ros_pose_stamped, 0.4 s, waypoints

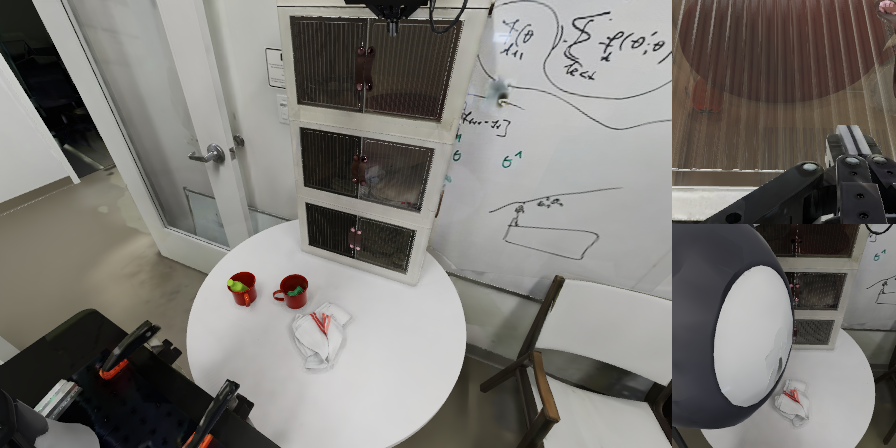R 808 -105 768, 66 13 -74, -18 98 1, 0. Camera 117 -355 821, 68 38 -62, 49 -87 0
pose: {position: {x: 0.8079, y: -0.1047, z: 0.7680}, orientation: {x: -0.083, y: 0.929, z: 0.038, w: 0.359}}
gripper: {position: 0.0001}

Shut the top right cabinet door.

pose: {position: {x: 0.7549, y: -0.1056, z: 0.7604}, orientation: {x: -0.070, y: 0.933, z: 0.026, w: 0.353}}
gripper: {position: 0.0401}
